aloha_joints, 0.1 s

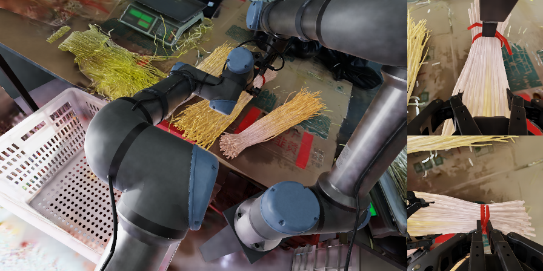R joints -113 -113 -96 -65 93 -42, 498 -653 100, -4 7 -100, 32 -95 -8, 10. L joints -142 -154 -49 -32 82 10, 467 -561 54, 24 -55 -80, -91 -41 0, 62. Camera 9 1 690, 42 -38 -83, -46 -87 17
[-2.477, -2.682, -0.849, -0.554, 1.429, 0.180, 0.71, -1.966, -1.969, -1.680, -1.126, 1.625, -0.733, 0.12]

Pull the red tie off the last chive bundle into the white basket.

[-2.477, -2.696, -0.844, -0.567, 1.433, 0.182, 1.00, -1.967, -1.952, -1.663, -1.148, 1.626, -0.734, 0.00]
